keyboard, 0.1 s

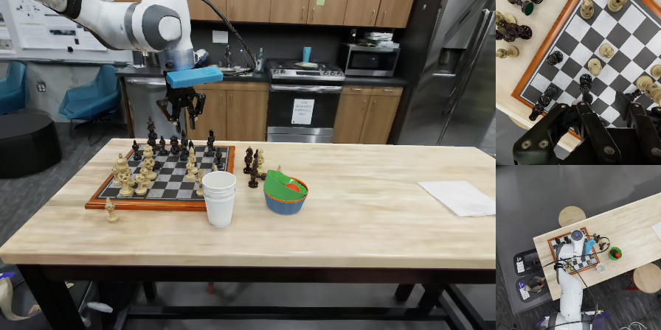R -171 303 747, 4 100 1, -81 4 -58, 40. Camera 467, 2 49 87, 100 -3 0

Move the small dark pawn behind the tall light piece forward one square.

> d2 f1 w3
